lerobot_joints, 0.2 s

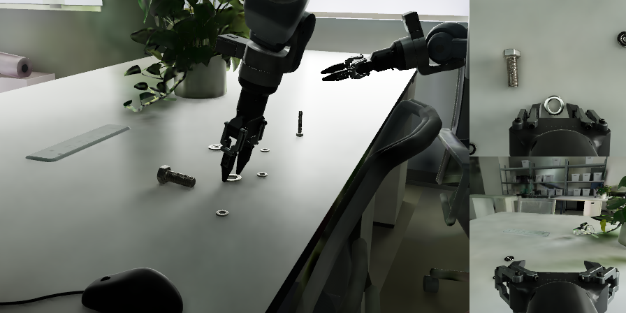R joints -94 77 59 117 17 -13 -34, 412 -330 137, 92 26 -29, 27 -96 -1, 103. L joints -11 -57 68 -99 -134 22 -65, 476 62 12, 28 -4 -96, -17 -99 -1, 46. Camera 101 953 355, 36 -88 -31, -92 -38 0
{"right_j1.pos": -94.3, "right_j2.pos": 76.9, "right_j3.pos": 59.1, "right_j4.pos": 117.3, "right_j5.pos": 17.4, "right_j6.pos": -12.7, "right_j7.pos": -34.4, "right_grip.pos": 100, "left_j1.pos": -10.9, "left_j2.pos": -56.6, "left_j3.pos": 68.3, "left_j4.pos": -99.0, "left_j5.pos": -133.6, "left_j6.pos": 21.8, "left_j7.pos": -64.9, "left_grip.pos": 45}

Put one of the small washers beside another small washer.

{"right_j1.pos": -94.3, "right_j2.pos": 76.9, "right_j3.pos": 59.1, "right_j4.pos": 117.3, "right_j5.pos": 17.4, "right_j6.pos": -12.7, "right_j7.pos": -34.4, "right_grip.pos": 100, "left_j1.pos": -12.3, "left_j2.pos": -52.5, "left_j3.pos": 68.2, "left_j4.pos": -103.5, "left_j5.pos": -132.1, "left_j6.pos": 23.5, "left_j7.pos": -63.6, "left_grip.pos": 29}
